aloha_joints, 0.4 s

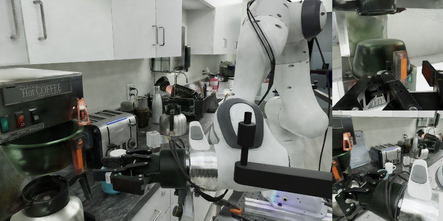R joints 42 12 43 -128 -121 111 138, 254 637 266, 86 51 -5, -51 86 -1, 49. Camera -83 899 492, 56 -79 -25, -82 -58 0
[0.725, 0.208, 0.757, -2.228, -2.116, 1.938, 2.401, 0.55]

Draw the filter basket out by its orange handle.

done
